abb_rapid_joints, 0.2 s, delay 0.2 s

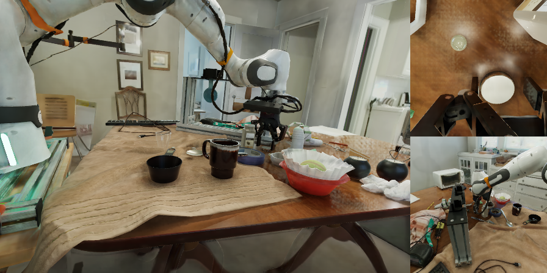R joints -8 59 1 -66 1 127 -27, 770 -90 15, 4 2 -100, -32 95 1, 55. Camera 195 -650 210, 46 86 -22, 89 -46 8
MoveAbsJ [-8.0,58.6,1.1,-65.9,0.6,126.9,-27.1], vmax, fine, tool0;
g_MoveTo 54.6;

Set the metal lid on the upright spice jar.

MoveAbsJ [-7.9,59.6,1.1,-65.4,0.6,128.7,-27.2], vmax, fine, tool0;
